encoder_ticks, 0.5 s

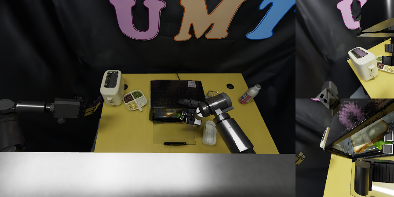R joints -86 114 -105 77 141 78 128, 460 -202 194, 57 78 -25, 27 11 96, 120, tips -60 -30 152, -100 -166 147, -76 -186 143, -6 -90 64. L joints -91 -74 -125 78 -71 -109 2, 462 382 305, 84 33 -44, 33 -94 -7, 128, tips -62 48 147, -95 191 126, -74 219 119, -11 105 32. Torso joints 276. Base. Camera 61 0 957, 53 1 -85, 1 -100 0
1072,3346,858,2929,3651,2941,3504,120,-60,-30,152,-100,-166,147,-76,-186,143,-6,-90,64,1012,1208,628,2932,1239,812,2065,128,-62,48,147,-95,191,126,-74,219,119,-11,105,32,276,0,0,2048

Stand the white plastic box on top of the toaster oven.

1023,3342,836,2998,3646,2962,3491,124,-60,-30,152,-100,-166,147,-75,-185,143,-6,-90,64,1012,1208,628,2932,1239,812,2065,128,-61,48,146,-95,192,126,-74,219,119,-11,105,32,276,0,0,2048
